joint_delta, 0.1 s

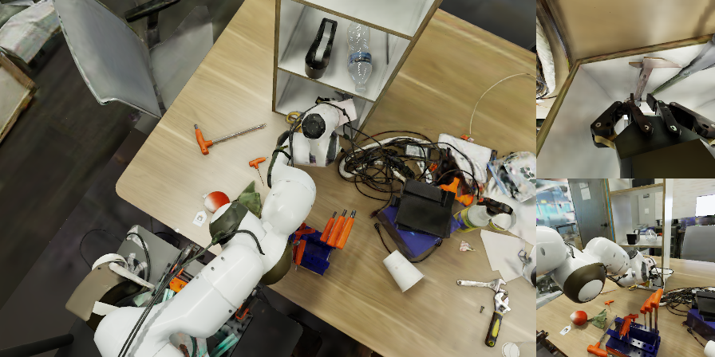R joints -11 91 19 -41 -48 168 27, 897 -1 41, 64 -2 -77, 2 100 -1, 30. Camera 251 -115 1345, 22 13 -97, 54 -84 1

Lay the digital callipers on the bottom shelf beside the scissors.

R491443471416474528552501
